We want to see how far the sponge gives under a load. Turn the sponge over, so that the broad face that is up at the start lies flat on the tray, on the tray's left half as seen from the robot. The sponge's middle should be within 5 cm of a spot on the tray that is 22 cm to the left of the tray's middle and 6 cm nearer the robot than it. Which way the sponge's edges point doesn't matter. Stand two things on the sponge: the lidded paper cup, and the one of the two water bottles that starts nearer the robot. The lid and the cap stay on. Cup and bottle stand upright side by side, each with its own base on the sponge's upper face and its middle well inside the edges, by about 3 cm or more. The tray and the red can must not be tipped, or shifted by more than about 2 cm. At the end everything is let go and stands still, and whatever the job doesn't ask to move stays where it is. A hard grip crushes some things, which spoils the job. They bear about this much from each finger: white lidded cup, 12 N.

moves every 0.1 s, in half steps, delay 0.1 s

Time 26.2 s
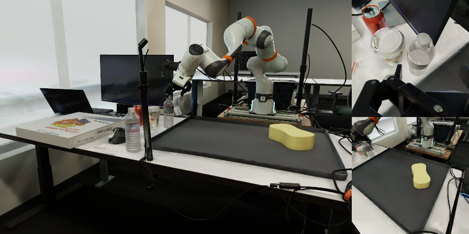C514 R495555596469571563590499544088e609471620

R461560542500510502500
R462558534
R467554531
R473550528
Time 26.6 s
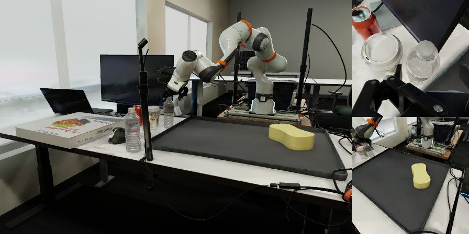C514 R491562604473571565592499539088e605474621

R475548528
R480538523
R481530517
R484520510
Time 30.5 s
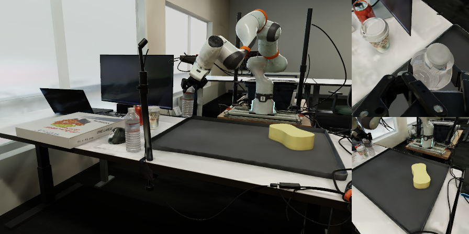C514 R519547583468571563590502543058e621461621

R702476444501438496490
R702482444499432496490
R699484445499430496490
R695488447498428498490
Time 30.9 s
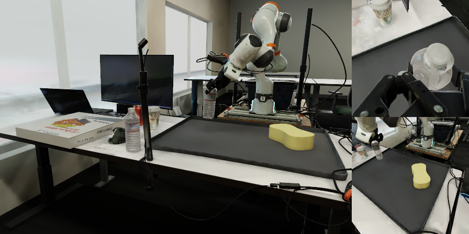C514 R546546569452570553574500567058e635450627

R691488446498428498490
R688488443498428498490
R682486443500428500490
R678486440500428500490
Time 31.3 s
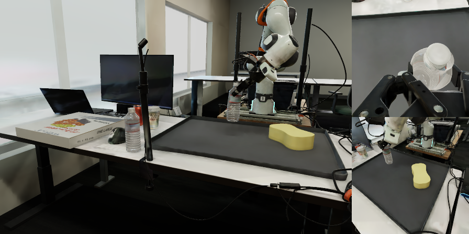C514 R574546555438571533547500588058e644442635

R674486437500428500490
R673486435500428500490
R669484434502428500490
R665484434504428501490
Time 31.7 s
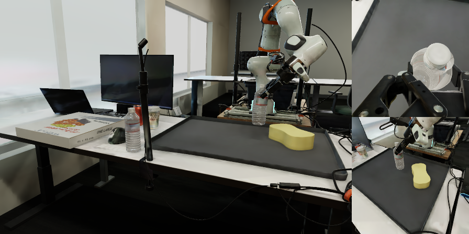C514 R602547542430571509514501599058e651439639

R645484443504436503490
R623482451504442503490
R597482463504460503490
R580484470504476503490
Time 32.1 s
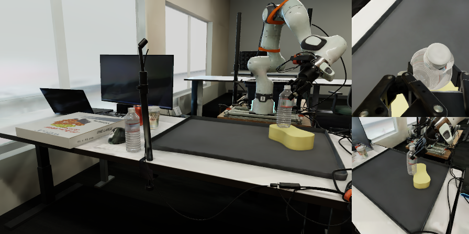C514 R625547530431572489485501599058e655439640

R570486471504486503490
R567490464503490505490
R552502470503494505490
R538514480505498505490
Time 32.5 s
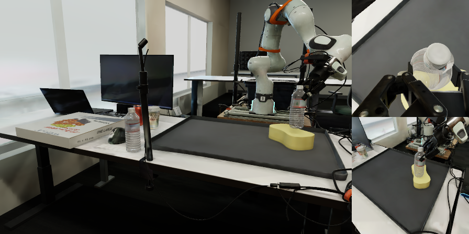C514 R636547525433572482477502597058e657440638

R520524491505500505490
R508526499503502505490
R504520503503502505490
R501512504
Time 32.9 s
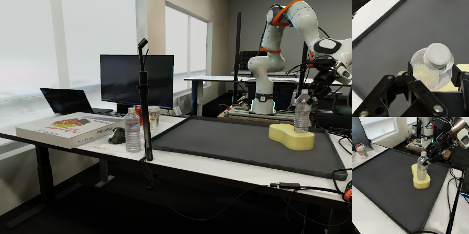C514 R640552523433572483476501597058e659442634

hold
R502492500
R502490500
R502488500
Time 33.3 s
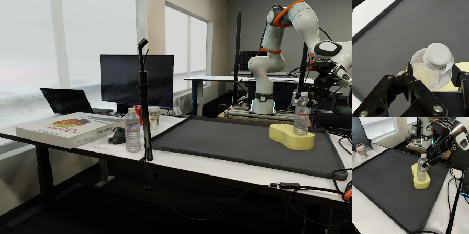C514 R640554524433572484477500597058e659443633

R502488500
R502488502
R502488502
R500490502
R497490504
R495492503
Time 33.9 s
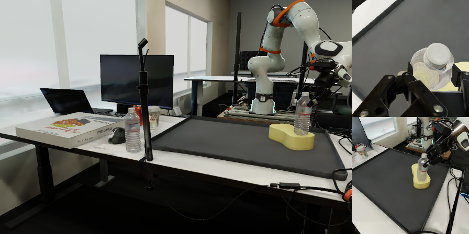C514 R640554523432572483477500597058e659443633

R495494503
R495496503
R497496504
R498496502
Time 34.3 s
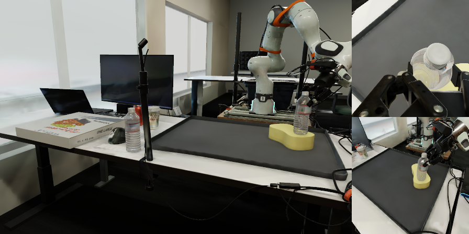C514 R640553523431571484477500597058e660443633

R500496502
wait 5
R499502504
R499502504
R499502504500500500524
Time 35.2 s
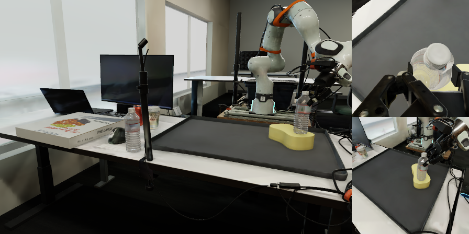C514 R640552523431571483477500597058e660443633

R499504504500500500524
R499504504500500500524
R500504502500500500517
R510494504500500500508
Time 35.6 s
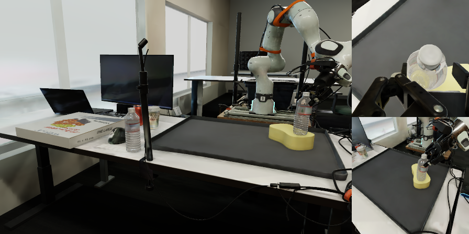C514 R640553524431571484477500597077e660443633

R517484505
R531468509
R541458511
R562438518
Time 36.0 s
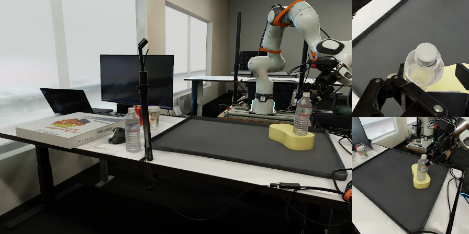C514 R642550524431570483476500597081e660442634

R577422525
R546430564
R508444599
R451470638
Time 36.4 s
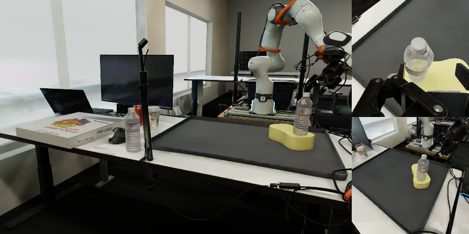C514 R650540528430569482476501597081e661439641

R410488666505500495500
R368498649
R341500618499498494500
R319502566497494493507
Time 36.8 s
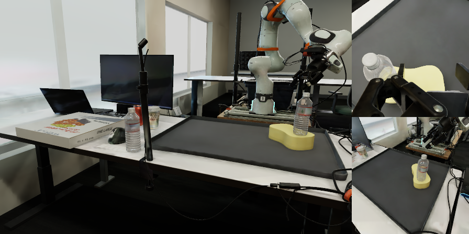C514 R637537548429569486479498598081e656433657

R311504526497494493507
R310514508499496494506
R312522500501500496500
R317536507503526505500
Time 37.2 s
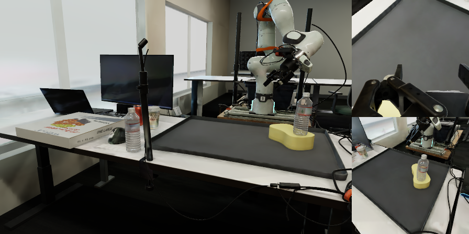C514 R607538556429569486481499598088e649431666

R320548513506554515500
R323564516509572522500
R322574513510582528500
R320586513510586528500
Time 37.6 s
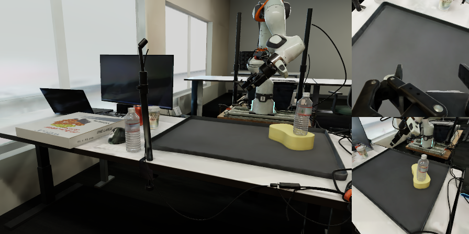C514 R580542564424565507506496600088e646433657

R317592517510588526500
R314594520510590528500
R312592522510590528500
R312592522510586526500
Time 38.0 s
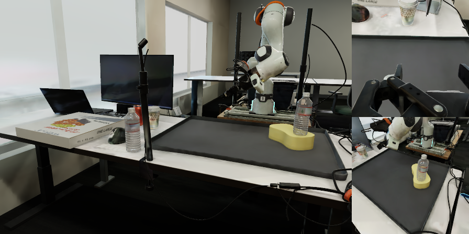C514 R554552573427553543548495587088e640445633

R312594520510580524500
R310598520505554517500
R310600520502532511500
R311598526501514504500
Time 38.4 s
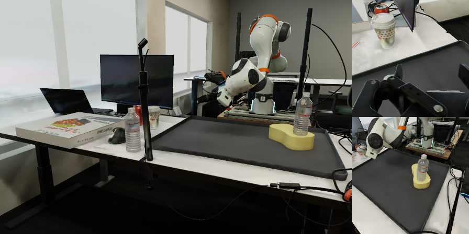C514 R527562581442543569576500565088e628465614

R313594528500506498500
R311592526
R309592528
R326588522497498495500
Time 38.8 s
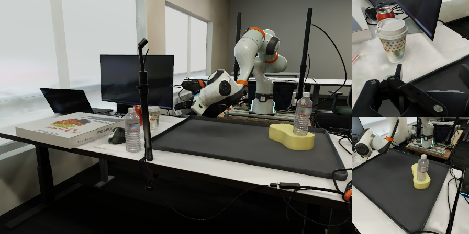C514 R501571590445540573580501560088e614482611

R345586517497498495500
R384576503497496495500
R416568490497496495500
R451556480497494495500
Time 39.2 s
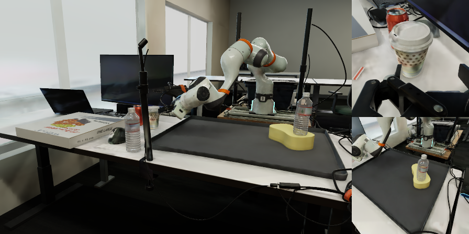C514 R480577597445540574580501559088e602496613

R471544477497496495500
R485536481497496493500
R490532486497498493500
R493532493497500493500
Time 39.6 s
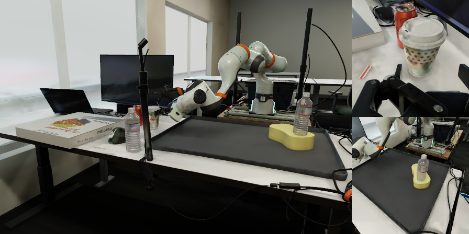C514 R476580595444539572579501561088e599503614

R494532497497500493500
R494528499497500493500
R492518497
R495506495
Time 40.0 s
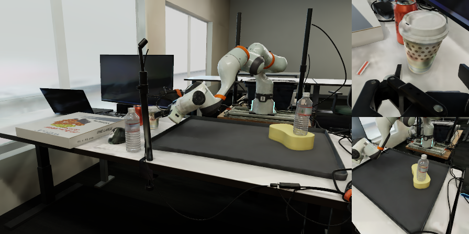C514 R476583595445541572579499561088e598506615

R497498491
R501496494
R503498496
R504500499
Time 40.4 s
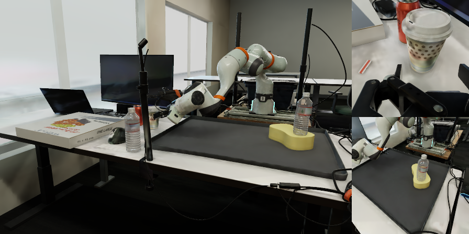C514 R475584594445542572579500561088e598507615

R504500503
R503500505
R503498505
R504498503
R504498503
R504498503
R504498503
R504496503
R504496503
R504496503
R504498503
hold
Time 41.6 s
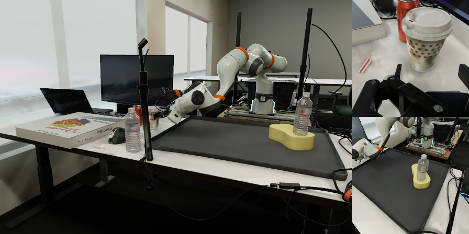C514 R475584594445543572579499561088e598507615

hold
hold
hold
hold
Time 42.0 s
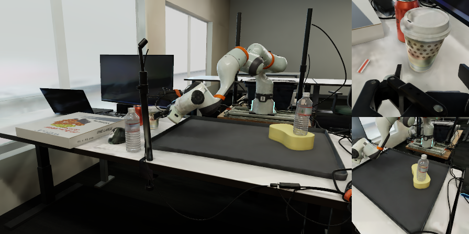C514 R476584594445543572579499561088e598506615

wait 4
R496498499
R487506508
R477512515
R460526532
R446540546
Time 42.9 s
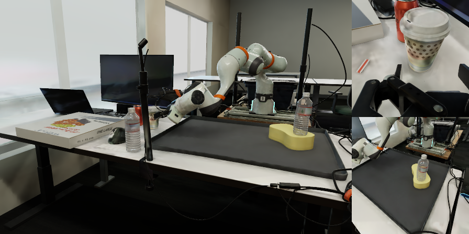C514 R475584595446543572580499561088e597507616

R439546549
R436546546
R439540541499494504500
R442534535499494504500
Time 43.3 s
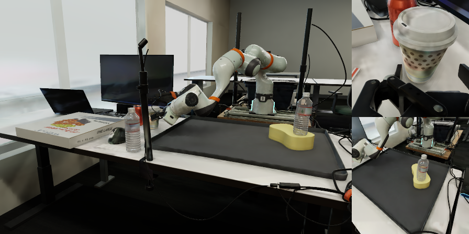C514 R470588604447543573581498559088e594509618

R451526526499494504500
R458522520499494504500
R466518511499494504500
R474514508500494502500
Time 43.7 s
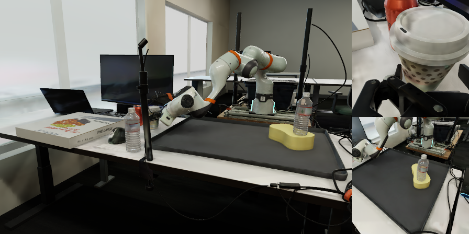C514 R465591610447543573581499559088e592510621

R480512501
R482512499
R484512497
R484512497
